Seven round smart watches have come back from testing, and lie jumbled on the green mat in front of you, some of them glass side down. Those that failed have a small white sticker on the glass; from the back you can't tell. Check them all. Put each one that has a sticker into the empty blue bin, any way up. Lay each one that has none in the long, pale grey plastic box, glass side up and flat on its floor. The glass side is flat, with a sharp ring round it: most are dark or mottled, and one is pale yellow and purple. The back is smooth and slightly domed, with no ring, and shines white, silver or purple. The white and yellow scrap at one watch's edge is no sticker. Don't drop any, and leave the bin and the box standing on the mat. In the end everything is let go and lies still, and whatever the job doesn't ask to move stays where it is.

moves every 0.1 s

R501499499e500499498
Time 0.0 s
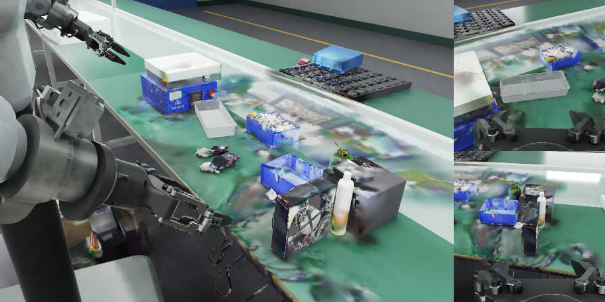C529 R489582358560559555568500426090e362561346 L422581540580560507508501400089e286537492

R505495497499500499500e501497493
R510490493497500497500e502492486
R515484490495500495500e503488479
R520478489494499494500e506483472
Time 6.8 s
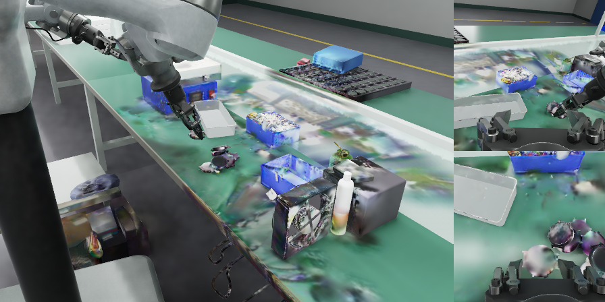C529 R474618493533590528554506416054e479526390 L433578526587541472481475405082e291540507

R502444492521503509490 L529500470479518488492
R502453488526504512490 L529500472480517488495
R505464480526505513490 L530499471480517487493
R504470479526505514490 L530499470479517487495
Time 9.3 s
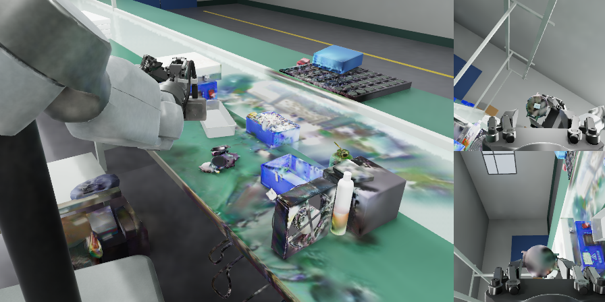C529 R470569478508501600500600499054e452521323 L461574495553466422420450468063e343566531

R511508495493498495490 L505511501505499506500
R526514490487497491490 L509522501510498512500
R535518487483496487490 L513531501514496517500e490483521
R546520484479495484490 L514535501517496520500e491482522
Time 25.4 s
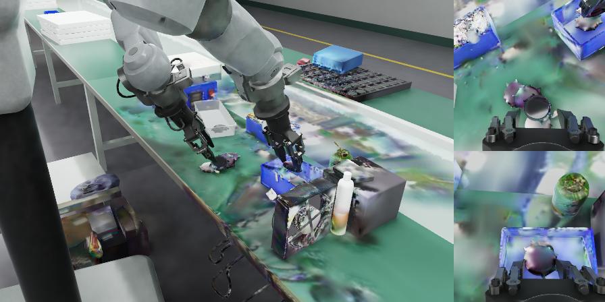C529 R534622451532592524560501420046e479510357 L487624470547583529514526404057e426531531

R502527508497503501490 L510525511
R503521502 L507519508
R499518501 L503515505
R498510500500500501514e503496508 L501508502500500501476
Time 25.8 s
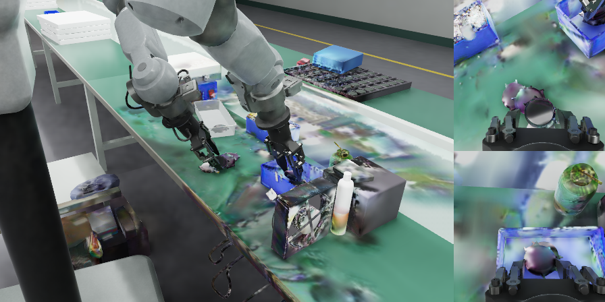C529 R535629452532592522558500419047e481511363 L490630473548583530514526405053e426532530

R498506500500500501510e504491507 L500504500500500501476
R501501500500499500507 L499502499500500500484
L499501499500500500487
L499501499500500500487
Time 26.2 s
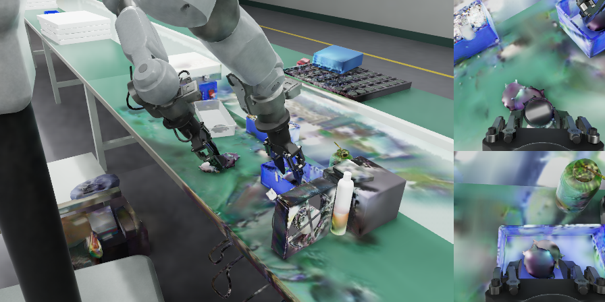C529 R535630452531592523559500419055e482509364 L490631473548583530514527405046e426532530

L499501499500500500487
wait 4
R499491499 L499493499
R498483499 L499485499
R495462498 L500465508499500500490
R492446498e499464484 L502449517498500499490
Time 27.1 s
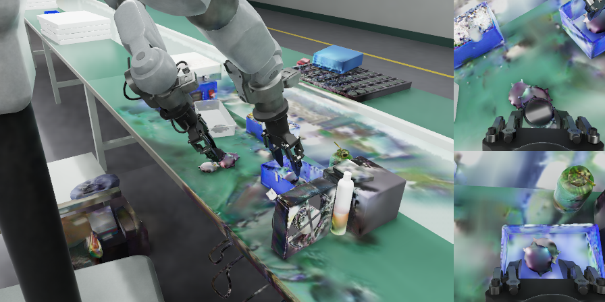C529 R532621451530593522558500419055e482505361 L488623475546584530514526405046e424529535

R473457508501498499500e499469488 L499460537496501497490
R453477514501496497500 L492480553494502497490
R432499518501494499500 L486494566495501498490
R429508518501493500500 L488497564494501498490
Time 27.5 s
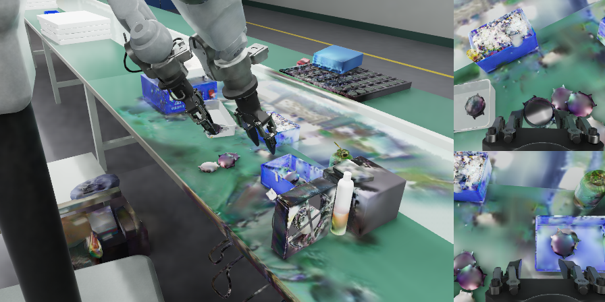C529 R515612456533591525562499421055e482499359 L485616497549584522513517402046e409519554

R428513519501493501500 L487498564494501498490
R427513520500493501500 L488498567495501498490e433488536
R430512519500494500500 L488498566495501498490e433491528
R433511519501494500500 L488499566494500498490
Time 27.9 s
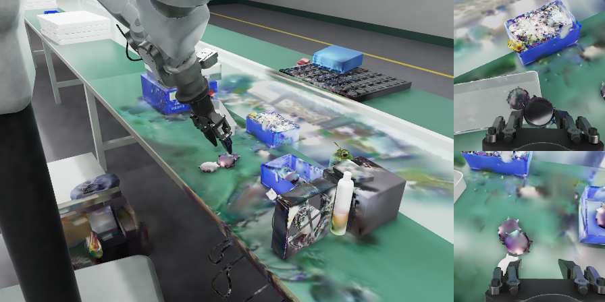C529 R490616464533590529567499426055e483504364 L479617522551585512511508401046e384513568

R449510514500495501500 L489499563494500498490
R465507509500496501500 L490498562496500498490
R483503505 L493498546498500499490
R491502501 L497498532499499499490e482497502
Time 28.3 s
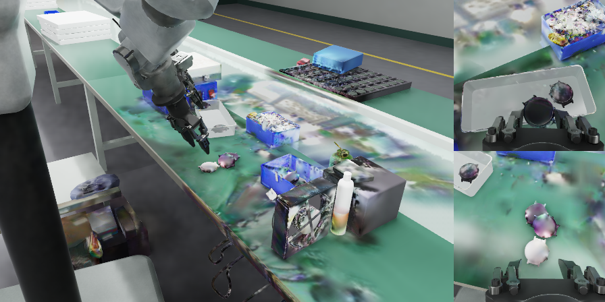C529 R479618467531590530570500429055e483508369 L475617542553585506510501401046e368507572

R497501500 L501497514e491501501
R498501499 L501498508
R498501499 L502498501
R498501500 L502498501
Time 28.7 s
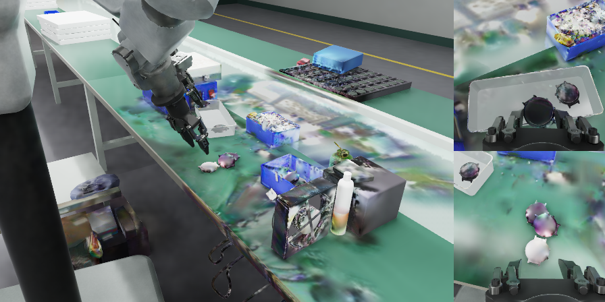C529 R478618467531590530570500429055e483508369 L475617544553585506510501401046e366508572

L502497502
L502497502
L502498502
L502498501
L501498501
hold
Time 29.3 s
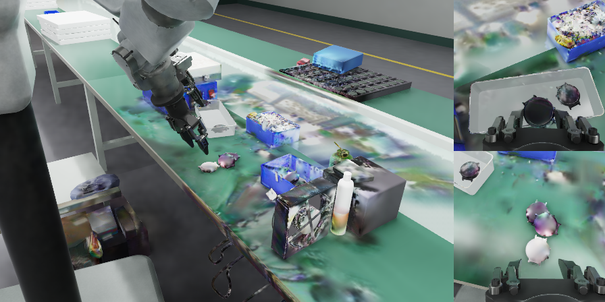C529 R478618467531590530570500429055e483508369 L475617545553584506510501401046e367508572

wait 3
R503503504 L505504500
R507507507 L511508500
R509519511 L520519500
R510530512 L526529501
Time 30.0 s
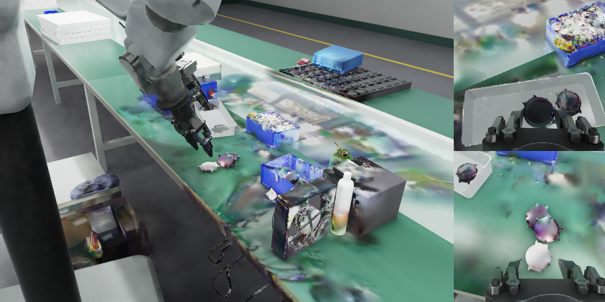C529 R481623470531590531570500429055e483510372 L482621544554584506510501400046e372510571

R507533508 L517532503
R504529505 L505531504
R502521503 L497525503
R502515502 L497518500
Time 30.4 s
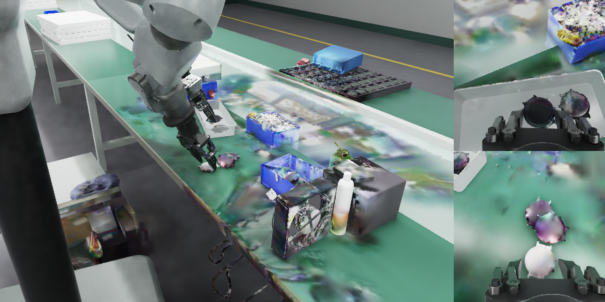C529 R483633472531590530570500429055e483515376 L485631545554584506510501401046e379515569

R501508502500500500478 L499510501500500501514
R501503501500500500478 L498506500500500501508
R500501501500499500485 L498503500500500500505
R500501500500500500489 L498503499
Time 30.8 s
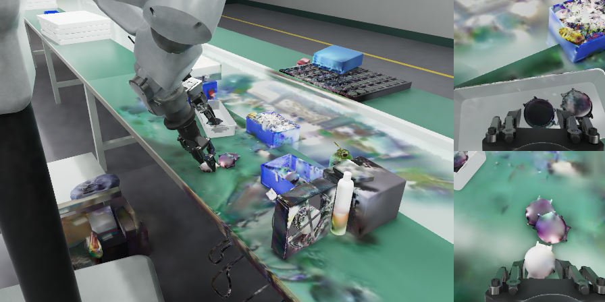C529 R483635473531590530570500429045e483516377 L485632545554584506510501401054e380516569

R500500500500500500489 L497503499
R500500500500500500489 L497503499
L498502499
hold
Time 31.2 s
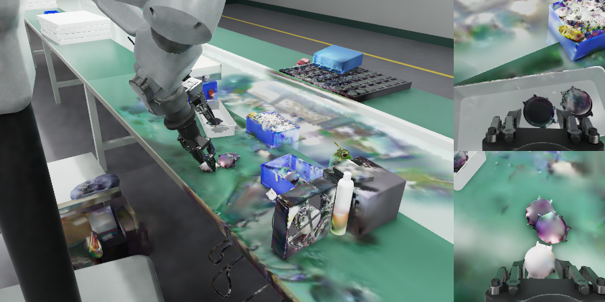C529 R483635473531590530570500429045e483516377 L485633545554584506510501401054e379516569

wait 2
R500492500 L500492500
R500483500 L500483500
R502460501503499500490 L502460499498500500500
R502442503506499500490 L502442496496500499500
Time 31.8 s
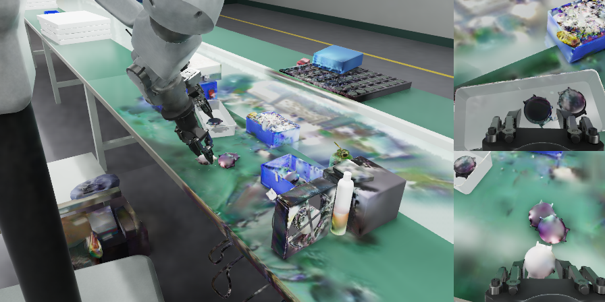C529 R481625472529590532571502430045e483512372 L483623545552585505511499401054e375512571

R501438504518497501490 L497440481484499495500
R498442505528494503490 L488450465473498494500
R498455495530495505490 L482460464469498494500
R499462494531496504490 L484461462468498493500e461496500
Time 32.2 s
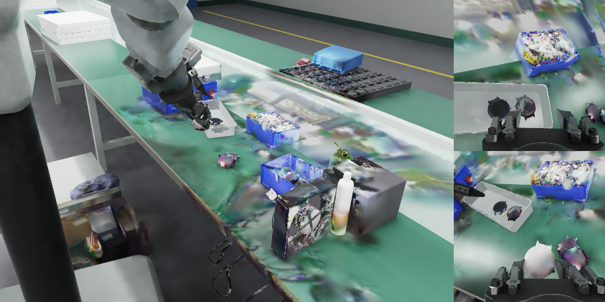C529 R478603478520570568577531445045e476505348 L478604531559576474511460409054e359505573

R497469492531496505490 L481465464468498495500e465499498
R495473491530495506490 L481466463468498495500
R498473492530495505490 L481466464468497494505
R497474494530495504490 L480468464468498495505
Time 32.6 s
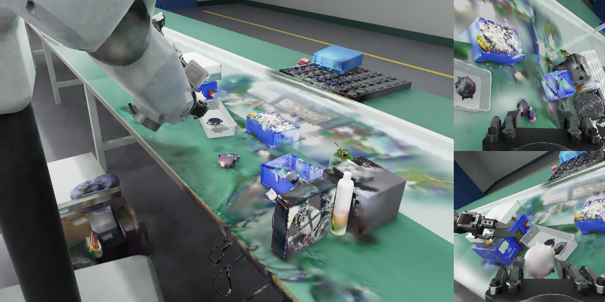C529 R475587478508531595578557475045e465508332 L470588515566550444509421439056e348505572

R495475496529495505490 L478469463468498495505
R494475498529494505490 L479469464468498495500
R493474501530493504490 L478472464469499496500
R492475503530493505490 L481472465470498496500
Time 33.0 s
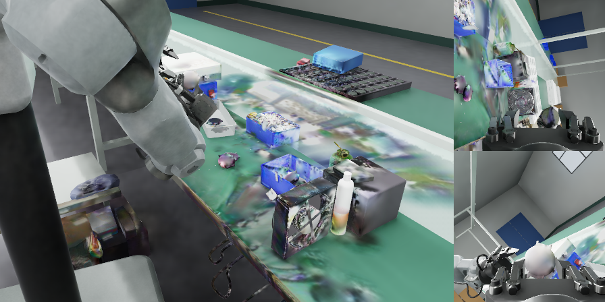C529 R472573477497486599575566511045e464519335 L462573500570515431502402482060e345506571

R493482504523495504490 L486481473478499497500
R494488504516497503490e494534514 L489489481486500499500e499512498
R497494503508498501490e494520505 L496494493494500499500e497507498
L499497497
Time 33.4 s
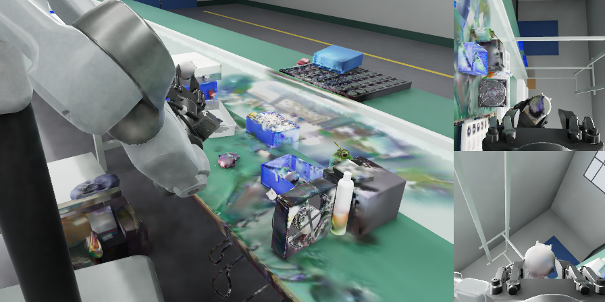C529 R470569478494468594572565527045e464529341 L458569494571501430501400499060e345509571

L502498500
hold
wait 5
L504500494
L508499488
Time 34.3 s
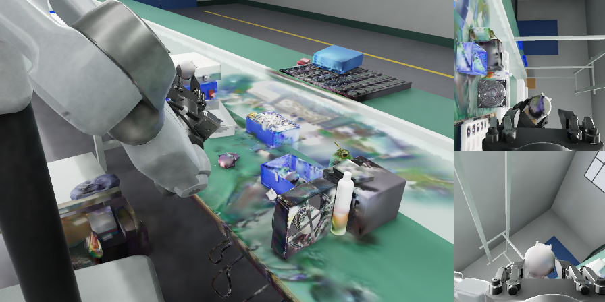C529 R470569478494467594572564527045e464530341 L459569492571501429500400499060e347511571

L518498474
L526498464
L524496464
L520497471
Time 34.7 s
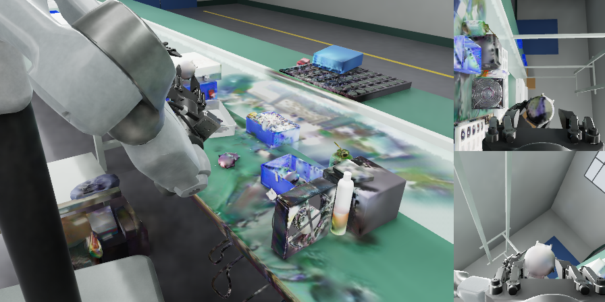C529 R470569478494467594572564527045e464530341 L469569480571501429500400499060e355517570

L514498481e509515496
L509498487e504512496
L503500494499499501473
L501501497500500501473
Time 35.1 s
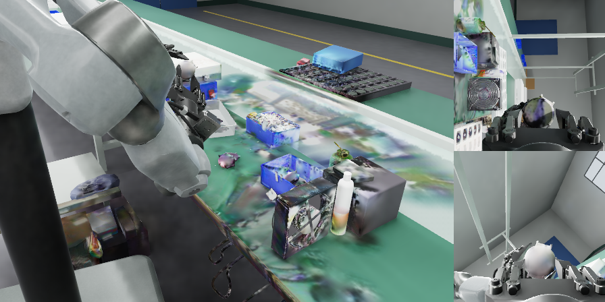C529 R470569478494467594572564527045e464530341 L472568475571501430500400499048e357521569

L499501499500500500482
L499501499500500500489
L499501499500500500489
L500501499500500500489
R500500499500501500515
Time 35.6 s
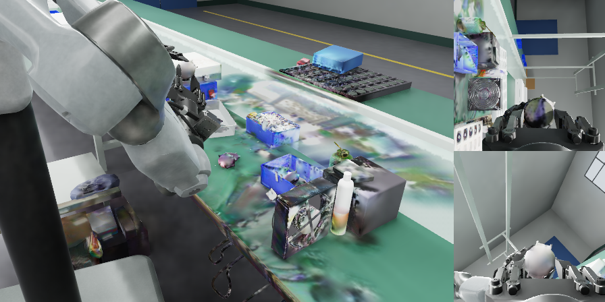C529 R470569478494467594572564527046e464530341 L472568475571501430500400499045e357521569

R500500499500500500515
R500500499500500500512
hold
R504500491 L496500508
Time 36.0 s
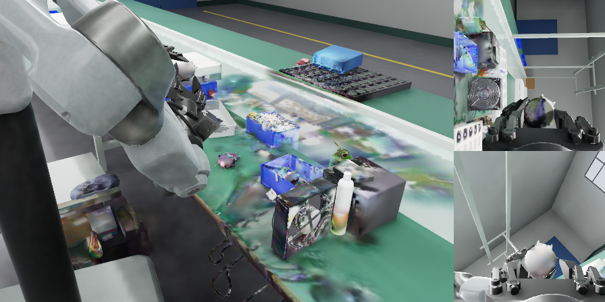C529 R470568478494467594572564527059e463529340 L472568475571500429500400499045e356520569

R507501483 L493501516
R515510471494500496500e490488479 L491508534505499503490
R521519465488499492500e490479474 L490514546509498506490
R527529476480499486500 L499523554518497510490
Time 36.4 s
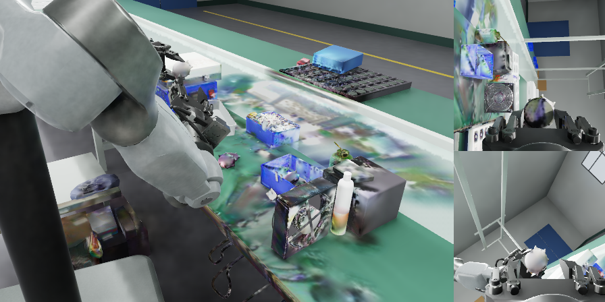C529 R474575468489480597576562521059e461524334 L468574489571513431508401489045e350514571

R524536492474498482500 L507531553526497514490
R522533500473497480500 L511528554528496514490
R520531502473496480500 L510526552528496514490e492492500
R520530503474495480500 L510527551528497514490e500500500
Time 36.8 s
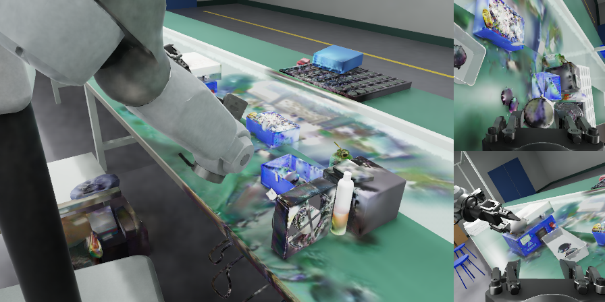C529 R482593467485525596590544503059e463513331 L471589511566555449531418451045e347508571

R519530505474495480500 L510527551527497514490
R518531506474496481500 L511529551527496515490
R515529508474495481500 L512528552528496514490
R514530508474494481500 L511528551528497514490
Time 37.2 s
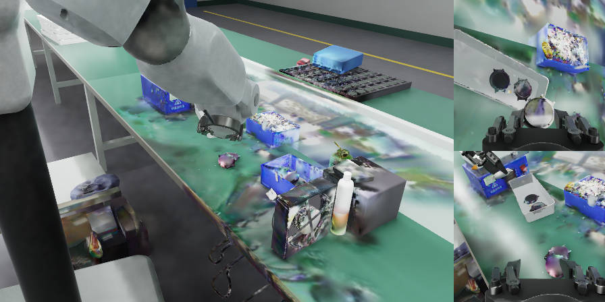C529 R490610466492565576598517495059e469507337 L474603533552583482549454426045e355511572

R513529510475494481500 L510530552528497515490
R508521510482495486500 L509529548526497515490
R503513510488495491500 L509527545524497513490
R502507505494498496500 L506519533517497509490e530515493
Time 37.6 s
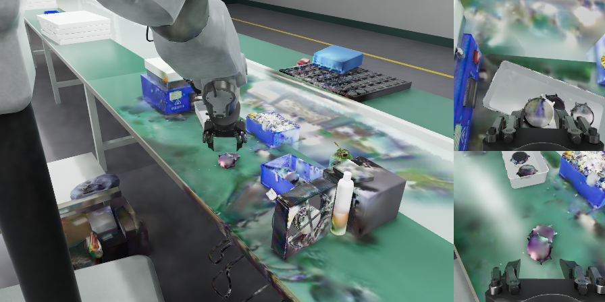C529 R494618468502582558600499499059e476505348 L477615552534593516557493418045e371517570

R501501505 L504512522510498506490e519510494
L502505511504499503490
L501501504
L500499502
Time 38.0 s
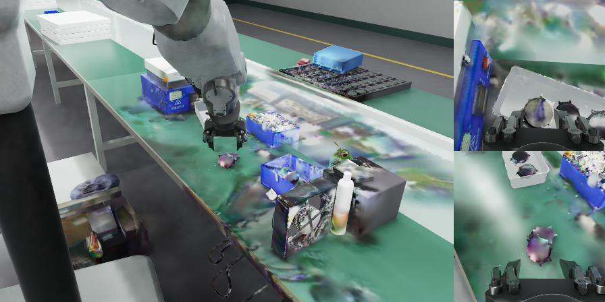C529 R494619468502582557600498499059e477506350 L477618556530593522559500419045e375519569

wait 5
R500502505 L503504503
R501504511499500501500 L507508505
R499517517 L513520508501500499490
R499528521499499501500 L516530510
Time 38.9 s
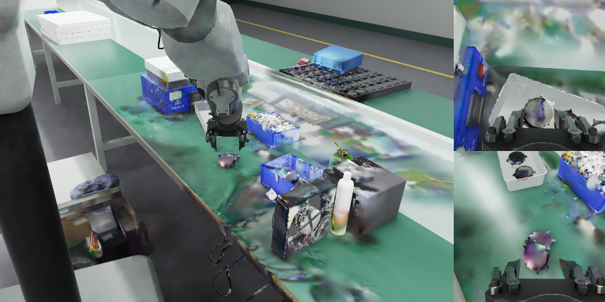C529 R495622473502582557600499499059e479508355 L482622558532592523558500419045e378521567

R496532517e508513530 L507532507
R496528513e506511525 L501527505
R497521507 L499521502
R497516504 L498516500
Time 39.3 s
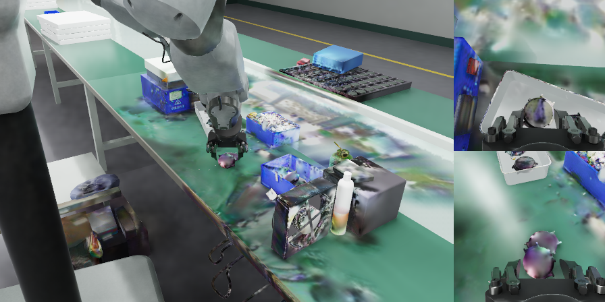C529 R495632478501583556600499499059e481512363 L483632560531592523559501419045e381525565

R497509502499500500475 L499508500500500500514
R498505500499500500475 L500504499500500500508
R498502500500499501482 L501502498500500500505
R498502499500500501489 L500502498
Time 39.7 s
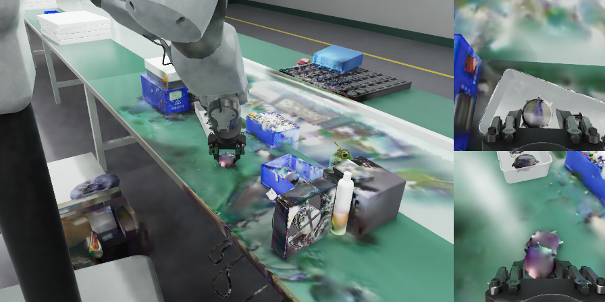C529 R495633479501583556600500499045e481513364 L483633560531592523559501419053e382525565

R498502499500500500489
R498502499500500500489
R498502499
R498502499
R498502499
R498502499
R498502499
R498502499
R498502499
R498502499
R498502499
R498493499 L500492500
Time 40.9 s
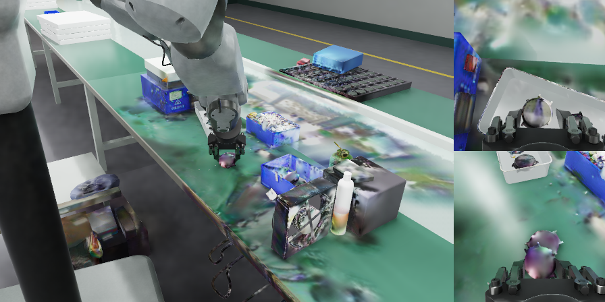C529 R495633479501583556600500499045e481512364 L483633560531592523559501419053e382525565

R498485499 L500485500
R499463500502500501490 L502465500
R501444502505500502490 L502450499499500498500
R495436503515500508490 L499446483490502492500
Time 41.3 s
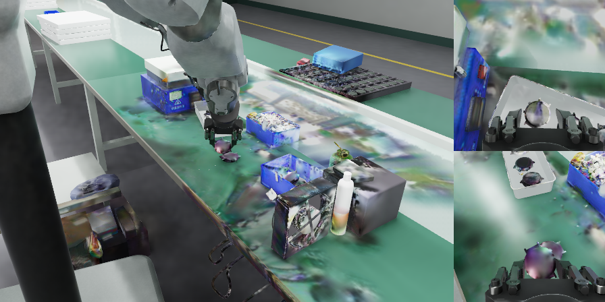C529 R491618479496579561600504501045e480508357 L482620558533592520559497419053e376520568

R489438501523501513490 L492451467481503488500
R487450493526502515490 L485459459476504487504
R484457493527502516490 L484465454474504486500
R482463492526502517490 L481469454474504486506
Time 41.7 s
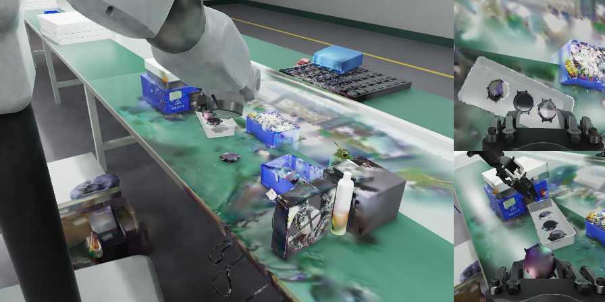C529 R483596480482547586597525507045e472508342 L477603541551585486550458424056e357512572

R483464494526502517490 L481469455474504485500
R483464495526502517490 L481469456474503485505
R481465495526501517490 L481470456474503486500
R480466496526501517490 L481470455474504486505
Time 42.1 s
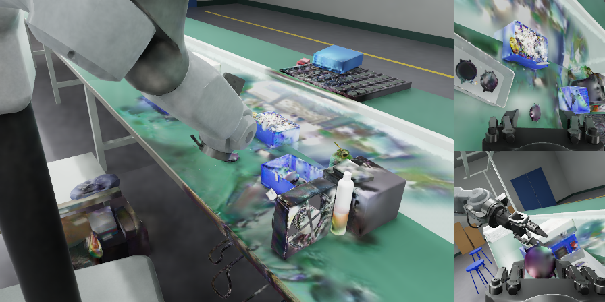C529 R476578479477504597588543519045e467516338 L471589522566559454532422446062e344506571

R480467497525501516490 L480472456474504487500
R484477499518500512490 L479473457474503487505
R489486500512500508490 L480473457474503487500
R496492501506500504490 L480476460477504488500
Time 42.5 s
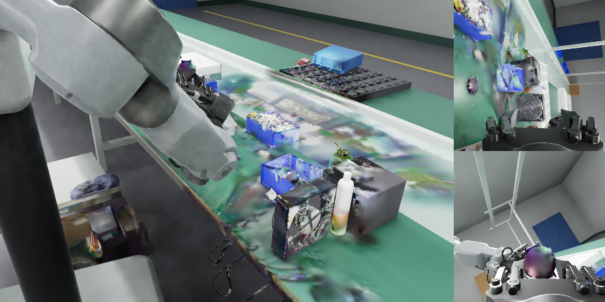C529 R470569479479478595581550530045e465525339 L463575503572522434511403479067e341507570

R498498501 L484478463479503489500
R501498500 L489486475485502493500e502518497
R501498500 L492492483490502496500e500515497
R501498500 L498494495495500497500
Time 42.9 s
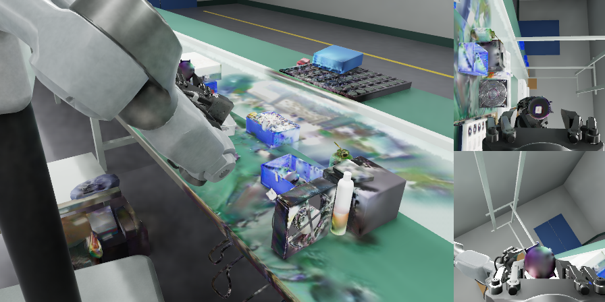C529 R470569479479477595581550530045e465525340 L459569493571501429501400499067e342513569

hold
hold
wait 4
R507504497496503500490
R513508495492506501490
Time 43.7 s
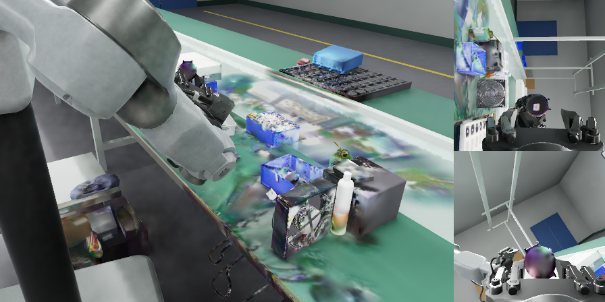C529 R472570478482480596581552526045e465523338 L459569493571500430500400500067e342513569

R525516487485511503490
R534522482479515504490
R542524477476518504490
R544523476475519504490
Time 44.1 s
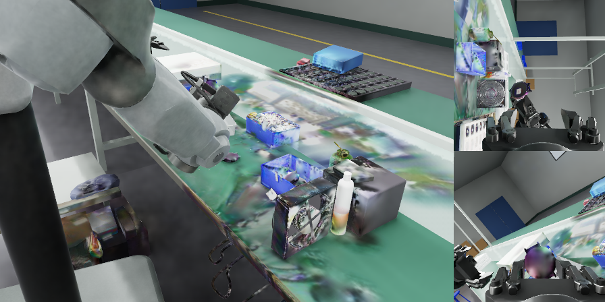C529 R487581472505512599579560489045e461514329 L459569493571500430500400500067e342513569

R544522476474519504490
R543521477474519504490
R543519479475519504490
R543519481475519504490
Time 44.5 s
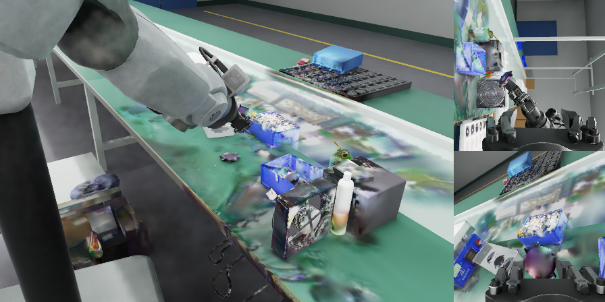C529 R506594460529551581564552444045e459506325 L459569493571500430500400500067e342513569

R543519483475518503490
R542519486476517503490
R542520487475517504490
R543521487475518504490
